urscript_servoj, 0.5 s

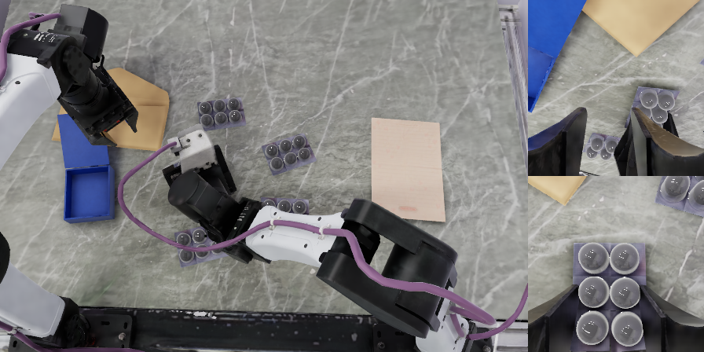R joints 64 121 65 19 30 19, 292 116 32, 76 41 -51, 48 -88 1, 50. L joints -8 102 82 -61 -5 -48, 335 242 120, 17 4 -98, 63 -77 8, 37. Camera 15 -10 833, 33 0 -94, 3 -100 1
servoj([1.1141, 2.1082, 1.1371, 0.3323, 0.5199, 0.3393]) # right
rq_move(106) # right
servoj([-0.1435, 1.7771, 1.4293, -1.0721, -0.0816, -0.8424]) # left
rq_move(146) # left

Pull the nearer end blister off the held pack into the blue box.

rq_move(122) # right
servoj([-0.2716, 1.8543, 1.5027, -1.2130, -0.0434, -1.4593]) # left
rq_move(145) # left
